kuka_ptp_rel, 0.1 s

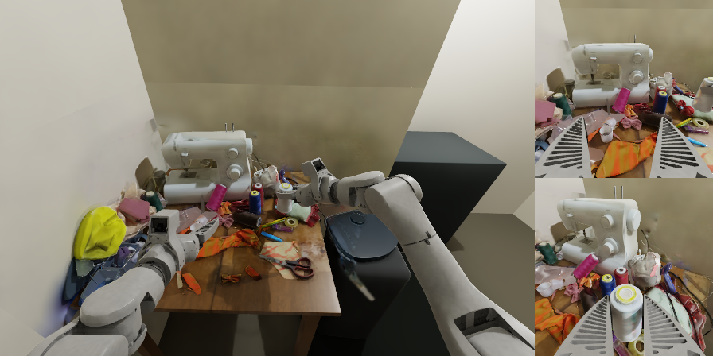R joints -33 -22 -15 -115 16 -66 21, 659 -48 177, 67 49 -55, 60 -80 0, 52. L joints 87 0 0 -155 0 51 0, 491 228 194, 92 0 -39, 0 -100 0, 119. Base. Camera 50 23 661, 82 -1 -57, 0 -100 2

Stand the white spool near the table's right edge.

R: PTP_REL {A1 -0.67, A2 -1.34, A3 0.40, A4 -0.63, A5 1.30, A6 0.35, A7 -0.54}
R: GRIP(47.3)
L: GRIP(119.2)
